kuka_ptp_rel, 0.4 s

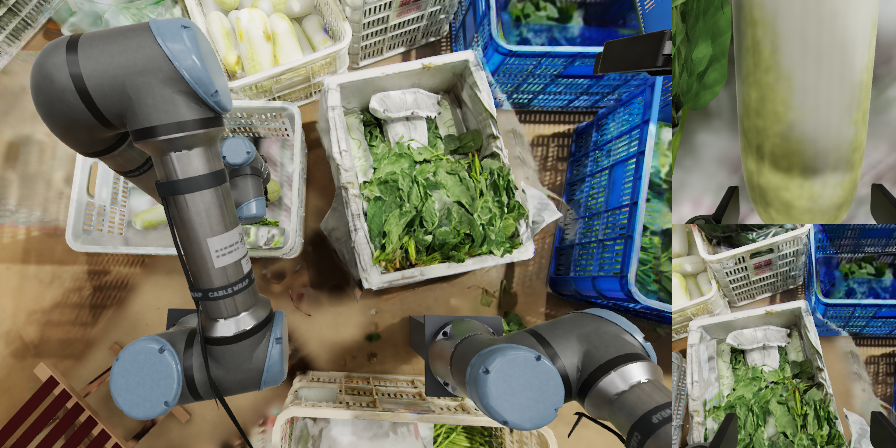R joints -72 -54 -112 -77 83 15, 382 -324 792, 47 2 -88, 2 -100 -1, 87. L joints -78 -154 -126 9 90 -82, 431 225 77, 0 0 -100, 100 7 0, 87. Camera 150 -14 1129, 16 2 -99, 2 -100 -1

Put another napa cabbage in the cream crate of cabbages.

R: GRIP(87.5)
L: PTP_REL {A1 3.68, A2 -0.85, A3 -0.20, A4 1.01, A5 0.03, A6 3.69}
L: GRIP(87.6)
